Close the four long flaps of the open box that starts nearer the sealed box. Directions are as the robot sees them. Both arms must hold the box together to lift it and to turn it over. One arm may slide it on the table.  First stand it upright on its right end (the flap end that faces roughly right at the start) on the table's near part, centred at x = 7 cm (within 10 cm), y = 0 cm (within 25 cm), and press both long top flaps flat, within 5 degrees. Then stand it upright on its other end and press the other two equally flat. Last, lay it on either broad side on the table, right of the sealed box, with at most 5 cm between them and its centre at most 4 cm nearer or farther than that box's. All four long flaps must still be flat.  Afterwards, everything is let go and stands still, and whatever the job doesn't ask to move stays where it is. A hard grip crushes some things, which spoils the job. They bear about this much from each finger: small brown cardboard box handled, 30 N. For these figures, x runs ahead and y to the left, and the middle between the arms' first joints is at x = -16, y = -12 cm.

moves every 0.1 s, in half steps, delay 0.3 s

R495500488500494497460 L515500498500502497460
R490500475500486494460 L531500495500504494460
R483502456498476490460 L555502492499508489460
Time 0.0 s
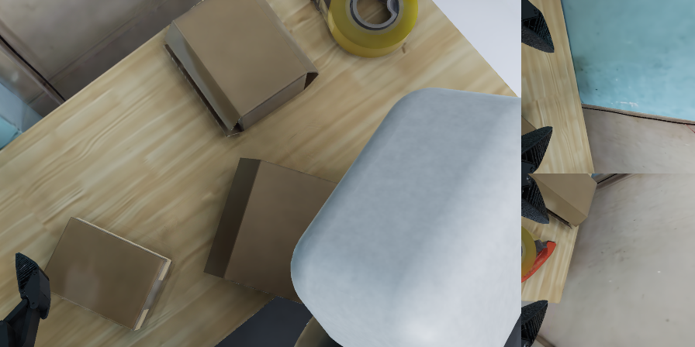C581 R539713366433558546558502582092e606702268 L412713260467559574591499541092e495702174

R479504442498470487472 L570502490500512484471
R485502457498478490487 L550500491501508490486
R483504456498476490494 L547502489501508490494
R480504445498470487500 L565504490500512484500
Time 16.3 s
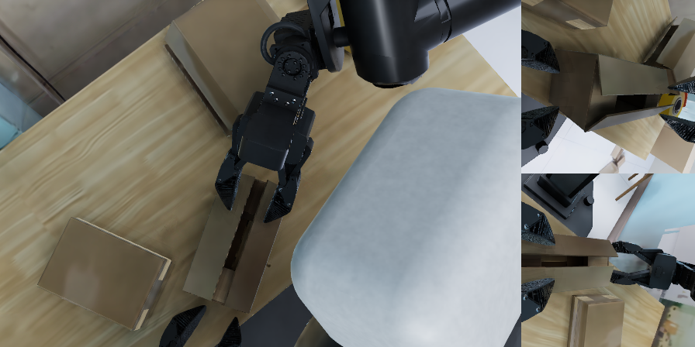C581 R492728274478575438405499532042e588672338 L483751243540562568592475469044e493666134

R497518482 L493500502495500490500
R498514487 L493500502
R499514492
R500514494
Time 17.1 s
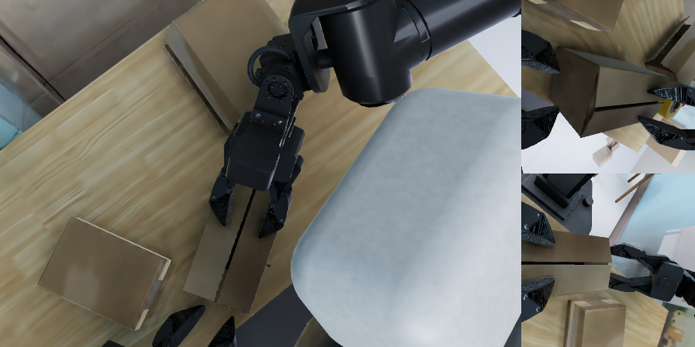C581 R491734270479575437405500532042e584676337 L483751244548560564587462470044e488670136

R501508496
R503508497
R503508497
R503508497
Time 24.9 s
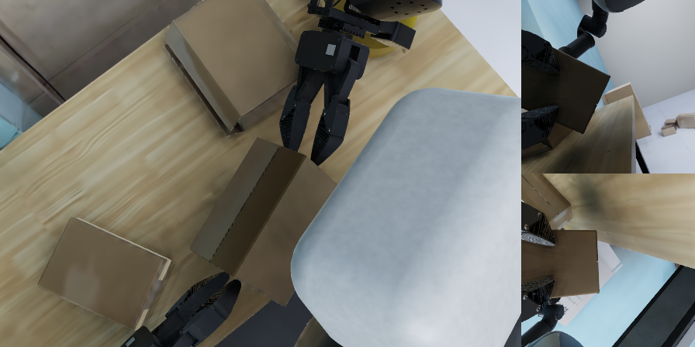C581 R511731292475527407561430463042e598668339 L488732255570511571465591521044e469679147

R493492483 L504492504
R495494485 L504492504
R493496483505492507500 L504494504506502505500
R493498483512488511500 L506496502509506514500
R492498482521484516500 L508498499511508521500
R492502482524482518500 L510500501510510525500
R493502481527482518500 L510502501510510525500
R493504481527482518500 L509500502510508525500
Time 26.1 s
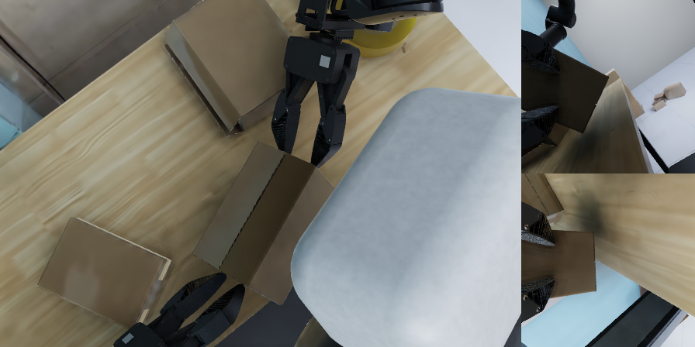C581 R510735292484551415576452457042e598665341 L489736255570525566444577531044e468675145

R499508477527488518500 L513504506507508528500
R500508476527488518500 L514506505507510528500
R503510473525490520500 L514508505507510528500
R503514473521494521500 L516510506506510529500
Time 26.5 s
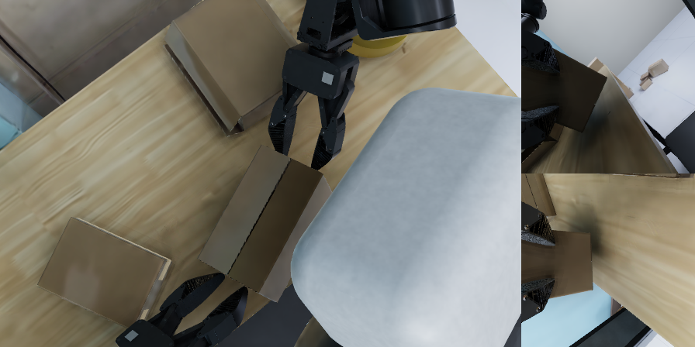C581 R510739292483567428584471454042e600663341 L489740254567538563430562537044e467672143

R507518477513496519500 L514512505506508524500
R506520481507498517500 L513514503505506518500
R505522483501498508500 L511518502503504508500
R503524484 L509520502
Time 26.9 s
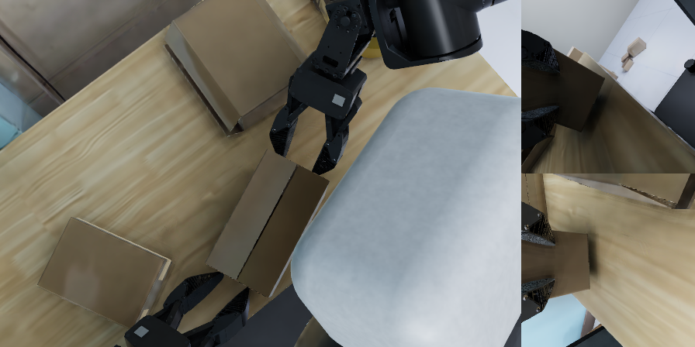C581 R510743293476578442588492453042e604661341 L489745254561551561421544542044e466670142

R503516500499500501500 L500514494500500500500
R507508514500500500500 L492508485
R508486515 L490506484
R505466515503502500500 L492508485
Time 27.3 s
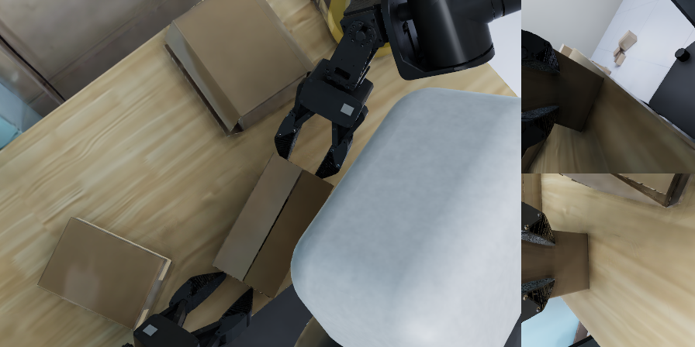C581 R511748292472578444588497453042e607661339 L490749254559554560419539544044e466670142

R499438504e512464511 L499506492
R497426500e512460511 L501508496
R497438500503498503500 L503508497
R491448489 L501506499
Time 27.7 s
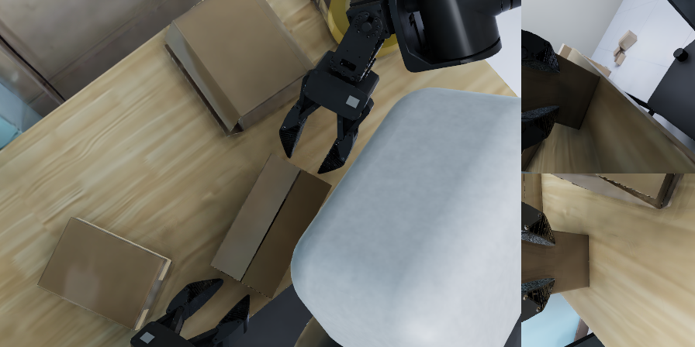C581 R513744294472578444588497452042e609659340 L488750252559554560419539544044e466669142

R484450478503500503500
R473462455 L500502500500500503500
R464480439 L501500499
R471488442
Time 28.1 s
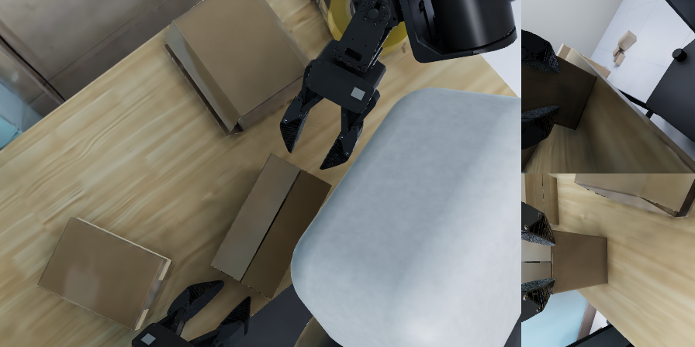C581 R512733293472579445587497452042e610654341 L489751251559554560419539544044e466669142

R474500453500496503500
R476508460
R482512457
R486510464
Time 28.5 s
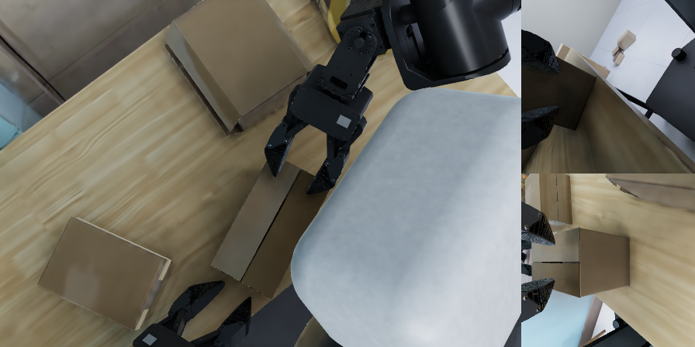C581 R506730284471579446588499452042e603657343 L489752251558555560419538544044e466669142

R490508469
R495504482501500501500
R498508487
R496510489
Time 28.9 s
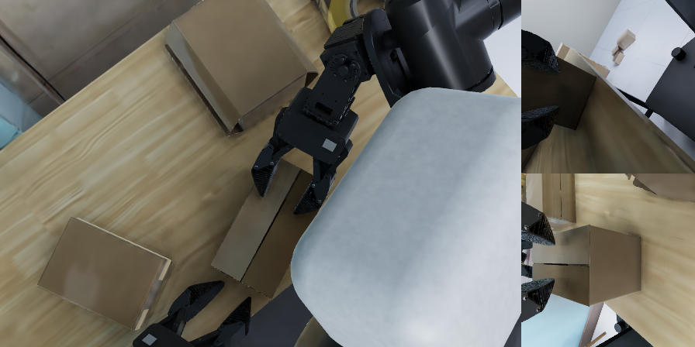C581 R503732278471579446588500452042e598661343 L489752251558555560419538544044e466669141

R498512490
R498510493
R498510493
R497510492
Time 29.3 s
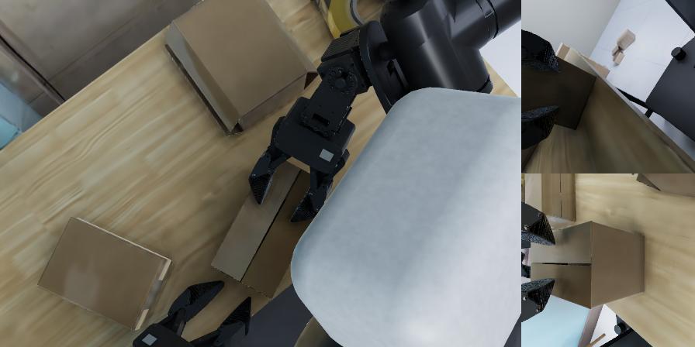C581 R502734276471580447588500452042e596662343 L489751251558555560419538544044e466669141

R497510492
R500510494
R503510497
R504510498
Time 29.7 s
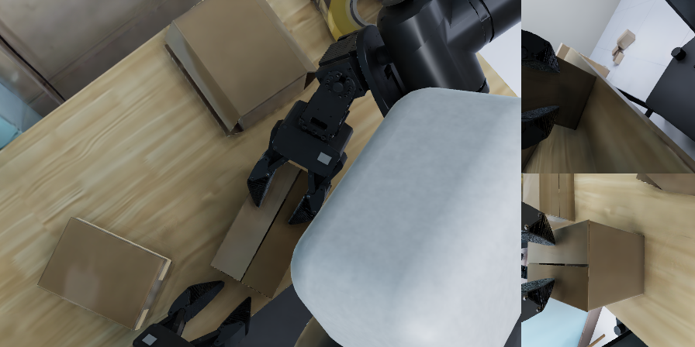C581 R501735275470579447588501452042e595663342 L489751251558555560419538544044e466669141

R504508498
R504508498
R504510498
R504510498
R504508498
R504494501
R507478504
R519476530
R526480555
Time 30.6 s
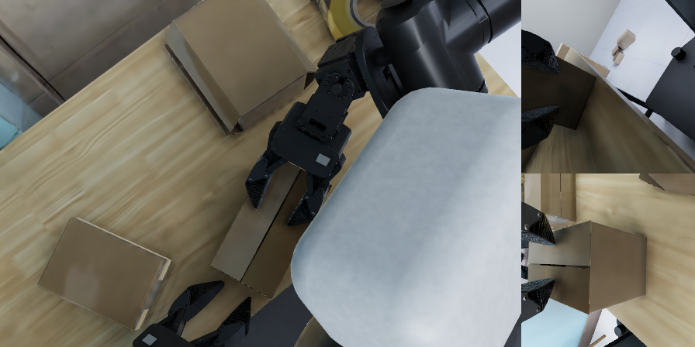C581 R501735275470579447588501452042e596663342 L489751251558555560419538544044e466669141

R518492543
R518498543499502492500 L500500497
R529498552496500486500
R522500560498502487500
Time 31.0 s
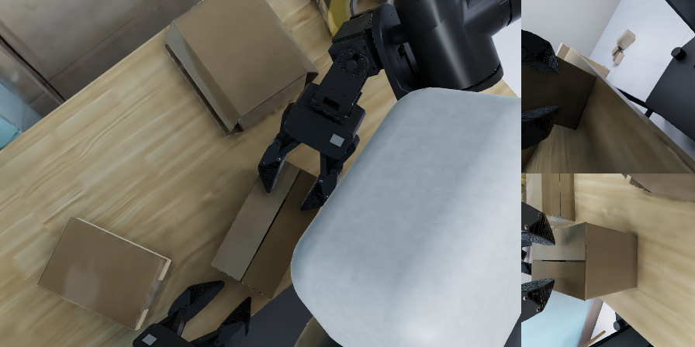C581 R506732281471579446588500452042e601659343 L489752251558555560419538544044e466669141

R518506546498500485500 L501502499
R521514537496500480500 L503504497
R511540523496500480500 L504506496
R506564508496500480500 L505506497
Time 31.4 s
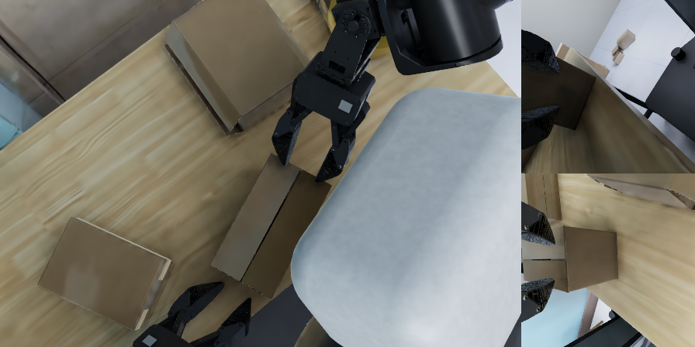C581 R511732290479580444588490453042e604655343 L489752251558555560419538544044e466668141

R504552498496498483500 L505506497
R504554496496498483500 L504506498
R501564496496498483500 L503506497
R502558494495498485500 L503504497
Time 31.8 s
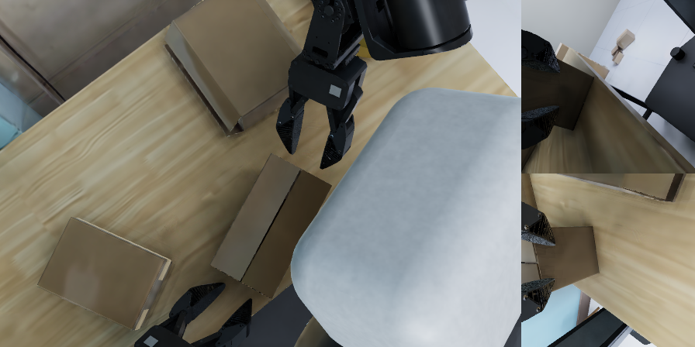C581 R514740294490581442585477453042e598658344 L489752250558555560419538544044e467669141

R499540489495498488500 L504502504
R495528485496500489500 L508502509
R493514478498498493500 L512498513503500500500
R491502476 L514496515
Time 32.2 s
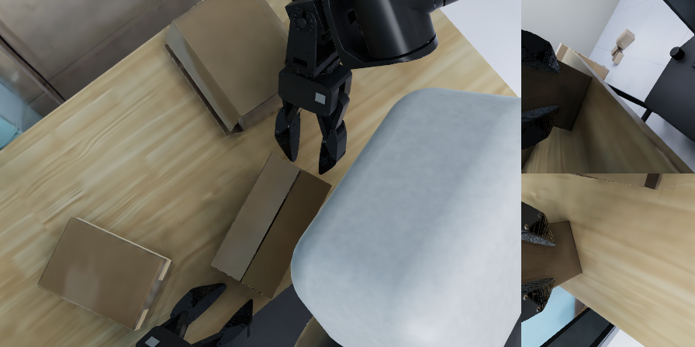C581 R514751294500580440583466455042e590663343 L490753250558555560418538544044e467669141

R491494474497496503500 L515490513504502498500
R493490472496496504500 L513486512
R494474476495496503500 L512470511
R496456478495496503500 L512452508
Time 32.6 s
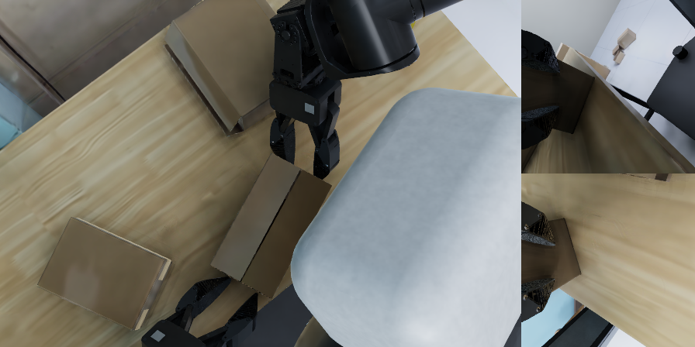C581 R513753291503579439581462456042e586665343 L491753253558555561418537544044e467670142

R494440479487498502500 L510436509506500490500
R494434479482502500500 L510430506506498484500
R494434479472506499500 L510430506507494477500
R493438481463508497500 L510432506507492471500
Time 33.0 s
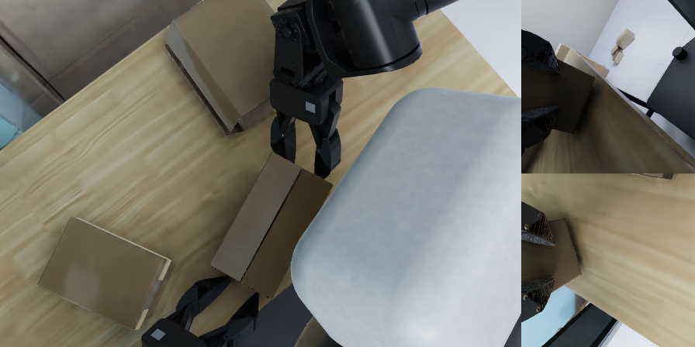C581 R513749291504578438581462456042e587664343 L492749253558555560419538544044e466668141

R495446482461512495500 L509436508508490470500
R495450482461514495500 L507442507508490470500
R496452483463514494500 L507444507508488467500
R496456483463514494500 L506446508507488468500
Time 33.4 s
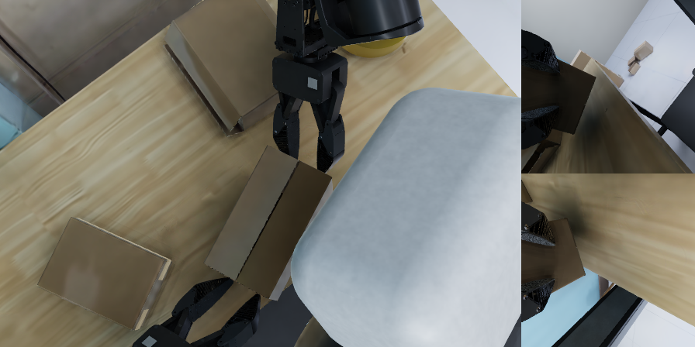C581 R513738291502565424576450459042e589662344 L492738252563545564423549541044e467665139

R496460483463516494500 L505452507505486470500
R496462483464518492500 L506456505505486470500
R496466483467518492500 L503460505505486470500
R495468485467520492500 L502464507505486470500
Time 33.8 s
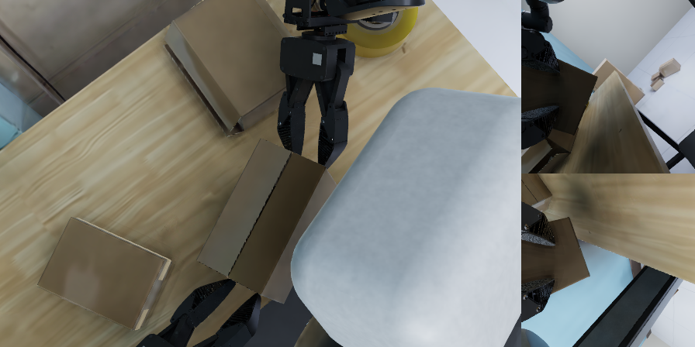C581 R513729290495545411568436464042e592664343 L493730252565530570432563536044e470664137

R493474486467520489500 L501468508502484470500
R492478488468520488500e508506494 L499472507502484470500
R488482489470522489500e510506495 L496476510501484472500
R490486491471522488500 L496480510501482472500
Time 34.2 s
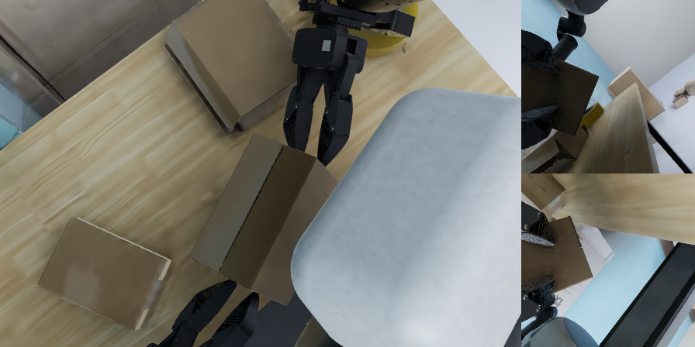C581 R512724291483526405558424469042e596665341 L493724253562517577442575530044e474665136

R488490489471524488500 L494484510501482472500
R487492491472524486500 L494488510498482472500
R487494491475524486500 L491490513498482472500
R485494492475524486500 L491490513498482472500
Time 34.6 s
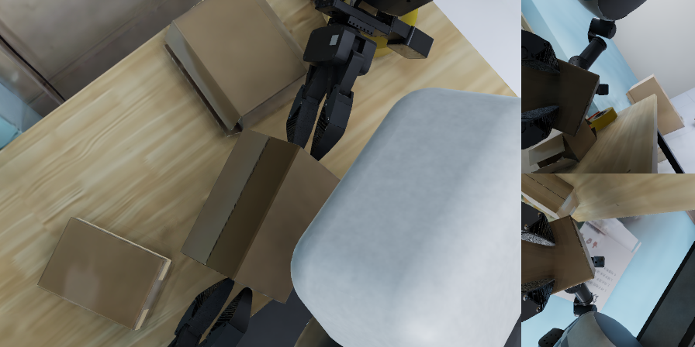C581 R510721292467509406545414476042e599667340 L491721254555506584454586524044e478666136

R487496491478522486500 L492492512497484476500
R488496489481518488500 L494492510499488480500
R491494486484514491500 L496492510497490482500
R496494483491506495500 L499492507499494489500
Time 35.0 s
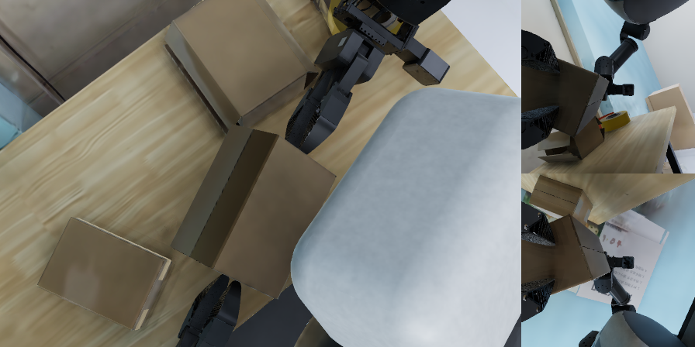C581 R507720294450499414532407483042e603668337 L488721255544500590467593516044e482667136

R495494482491506495500 L500490506501494490500
R490492484488510492500 L498490509499490486500
R492494485487512491500 L496492510498488485500
R496494480491506495500 L502492507499494489500
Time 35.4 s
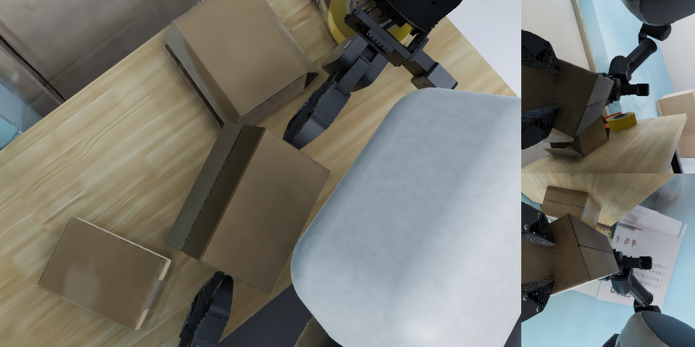C581 R505720295440496420524404487042e606669336 L486721257538498593475596512044e485668136

R500494479 L507492504501500493500
R500492479 L507492504
R500492479 L507492504
R500494479 L507492504
